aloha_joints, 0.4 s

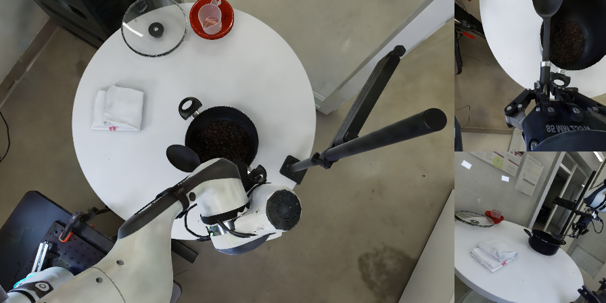R joints -40 35 6 -103 3 131 55, 528 -331 194, -3 17 -99, 100 -2 -4, 28. Camera 515 -289 1036, 12 8 -99, 52 -86 -1
[-0.697, 0.603, 0.110, -1.798, 0.057, 2.281, 0.957, 0.32]

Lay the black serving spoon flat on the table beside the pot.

[-0.752, 0.538, 0.142, -2.005, 0.080, 2.406, 0.791, 0.01]
